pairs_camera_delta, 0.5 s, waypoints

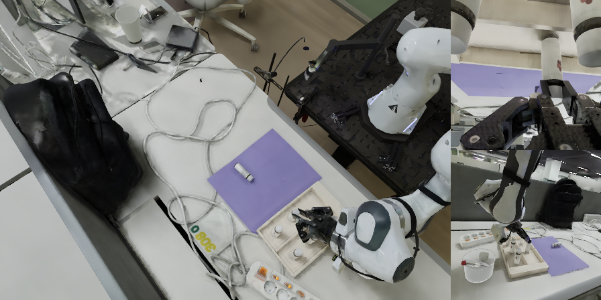R 228 202 972, -47 -18 86, -75 60 -28, 20. Camera 1041, 1 -44 -90

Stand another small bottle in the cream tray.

position x=+2 y=+0 z=-2 rotation rx=-0.1 ry=+0.2 rz=+0.1 grip=-20
